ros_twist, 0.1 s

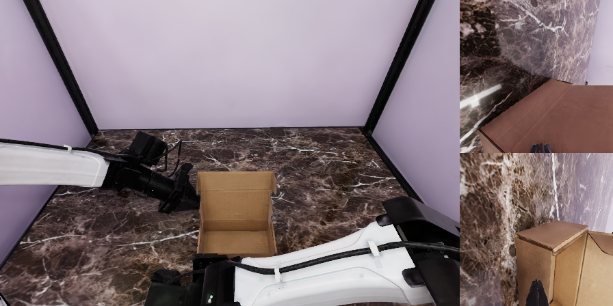R 150 52 56, 74 12 -66, 66 -2 75, 0. L 286 80 90, -1 -81 -59, 0 -59 81, 0. Camera -87 1 580, 76 0 -65, 0 -100 -1

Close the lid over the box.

right_twist: {linear: {x: 0.000, y: 0.000, z: 0.000}, angular: {x: 0.00, y: 0.00, z: 0.00}}
right_gripper: {position: 0.001}
left_twist: {linear: {x: -0.046, y: 0.008, z: 0.002}, angular: {x: -0.02, y: 0.03, z: 0.01}}
left_gripper: {position: 0.000}
